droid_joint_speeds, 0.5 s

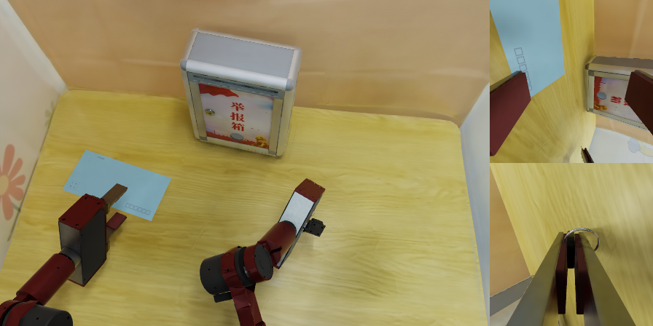R joints 100 -124 -110 -79 118 -70 -40, 434 -125 43, 65 -30 -70, -64 29 -71, 5. L joints -46 -116 129 -146 27 50 -69, 363 254 90, 86 -22 -46, 44 -12 89, 73. Camera 82 -43 919, 44 6 -89, 14 -99 0

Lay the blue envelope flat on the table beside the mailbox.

[0.00, 0.02, 0.00, 0.04, 0.00, 0.02, 0.04, 0.79, 0.00, 0.00, 0.00, 0.00, 0.00, 0.00, 0.00, 0.20]
